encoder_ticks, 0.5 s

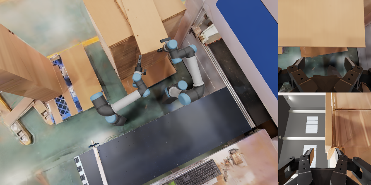R joints -212 -85 82 3 39 -90, -391 87 508, -85 53 0, 0 0 -100, 45. L joints -241 -112 85 -82 -92 6, -362 324 541, -33 4 -94, 10 99 0, 85. Camera 196 -194 1941, -18 8 -98, 42 91 0
-362,1077,2983,2086,2489,1021,45,-690,768,3010,1119,999,2114,85

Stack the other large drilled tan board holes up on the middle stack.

-368,1065,2968,2111,2482,1021,45,-693,753,3076,1068,1000,2112,85
